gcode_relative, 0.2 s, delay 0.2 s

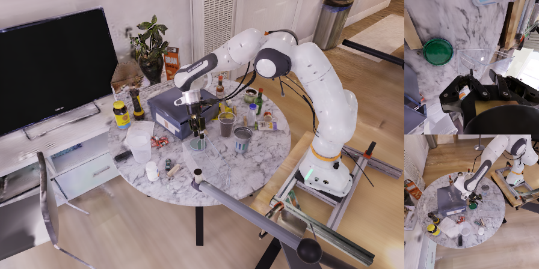R 517 185 139, -53 37 -76, -75 21 63, 52. Camera -80 898 1074, 45 -55 -70, -78 -63 0

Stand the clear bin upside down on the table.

G91 G1 X-3.8 Y-8.7 Z-4.9 A0.0 B0.4 C0.1 S52.0
